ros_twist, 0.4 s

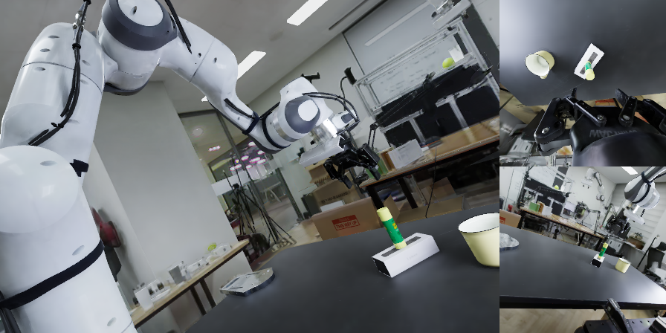R 702 -91 247, 28 -3 -96, 14 99 1, 85. Camera -64 -460 381, 72 70 6, 65 -63 -44

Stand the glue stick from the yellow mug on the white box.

twist: {linear: {x: 0.001, y: 0.000, z: -0.003}, angular: {x: 0.00, y: 0.00, z: 0.00}}
gripper: {position: 0.085}
